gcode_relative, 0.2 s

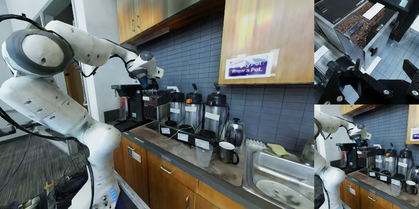R 514 107 485, 74 52 -42, 2 61 79, 86. Camera -152 -490 475, 75 64 -19, 64 -77 -2

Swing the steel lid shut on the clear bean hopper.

M2
